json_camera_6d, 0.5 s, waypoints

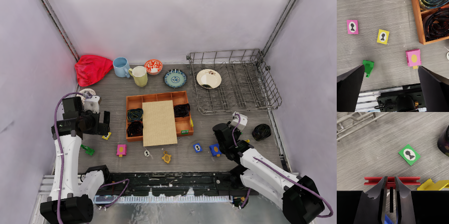R 305 99 967, 41 -41 81, 88 40 -25, 10. L -311 68 871, 10 -8 99, 99 13 -9, 85. Camera 978, -2 -50 -87
{"right": {"position": [0.305, 0.099, 0.967], "rotation": [0.218, -0.819, -0.531, 0.884, 0.396, -0.249], "gripper": 0.010}, "left": {"position": [-0.311, 0.068, 0.871], "rotation": [0.118, -0.989, -0.092, 0.988, 0.126, -0.087], "gripper": 0.085}}

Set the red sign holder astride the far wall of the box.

{"right": {"position": [0.292, 0.068, 0.937], "rotation": [0.206, -0.825, -0.526, 0.895, 0.376, -0.240], "gripper": 0.000}, "left": {"position": [-0.311, 0.068, 0.871], "rotation": [0.118, -0.989, -0.092, 0.988, 0.126, -0.087], "gripper": 0.085}}
